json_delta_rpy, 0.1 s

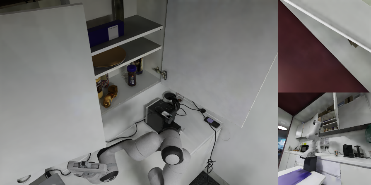R 246 335 654, -14 22 97, 72 69 -5, 0. Camera -359 496 1584, 58 -49 -64, -65 -76 0

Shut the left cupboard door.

{"arm": {"position": {"x": 13.2, "y": -4.3, "z": 0.3}, "rotation": {"roll": -0.6, "pitch": 0.0, "yaw": -1.6}}}
